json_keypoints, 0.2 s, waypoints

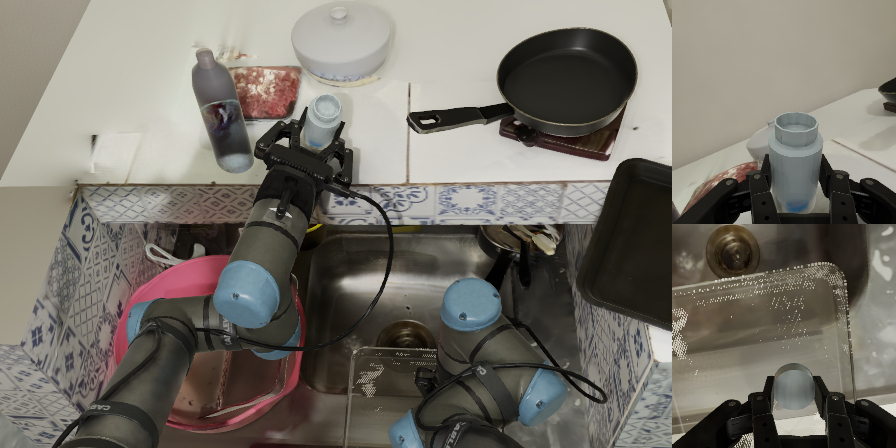R 520 -45 59, 0 0 -100, -15 -99 0, 43. L 758 158 465, 98 -22 1, -20 -92 -34, 48. Camera 19 8 1169, 61 13 -78, 9 -99 -9
{"right": {"points": [519.9, -44.9, 179.0, 524.4, -13.5, 59.0, 515.1, -75.8, 58.9]}, "left": {"points": [640.6, 184.4, 463.0, 750.7, 126.6, 453.1, 764.6, 189.5, 476.1]}}

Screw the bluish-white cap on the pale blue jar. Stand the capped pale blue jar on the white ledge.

{"right": {"points": [521.8, -42.7, 189.8, 523.6, -30.9, 69.9, 520.2, -53.5, 69.8]}, "left": {"points": [638.0, 197.6, 453.2, 748.6, 149.8, 462.2, 754.6, 174.9, 475.5]}}
